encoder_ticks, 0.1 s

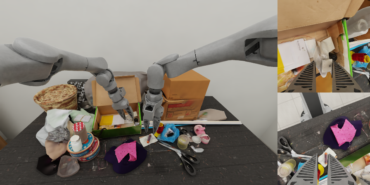R joints 40 -26 -124 -97 17 9 64, 310 -42 157, -6 3 -100, 35 94 0, 31. L joints -30 24 128 -56 -144 56 7, 465 92 111, 10 -32 -94, -20 -93 29, 52. Base. Camera -119 26 649, 87 0 -50, 0 -100 1
2508,1753,632,943,2242,2148,2777,31,1710,2319,3504,1410,410,2682,2127,52,0,0,2048

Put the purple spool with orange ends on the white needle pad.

2508,1753,632,943,2242,2148,2777,32,1715,2318,3504,1412,410,2680,2125,49,0,0,2048
